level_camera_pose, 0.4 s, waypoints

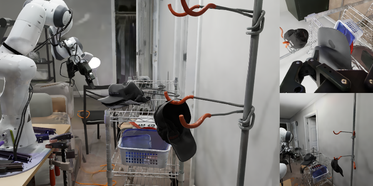R -272 324 1570, 51 58 -63, -10 77 63, 88. Camera 417, 0 23 97, 100 0 0
R432581643551558437490577563088

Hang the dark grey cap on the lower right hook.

R433581645553554435487581557087
